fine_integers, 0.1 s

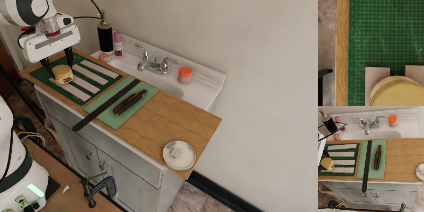R 338 210 64, 1 0 -100, 100 -2 0, 69. Camera -36 -420 533, 63 34 -70, 53 -85 7
33794,21034,6362,22479,21945,108,6857

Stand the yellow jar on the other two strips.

33707,21026,6463,22476,21939,36,5797
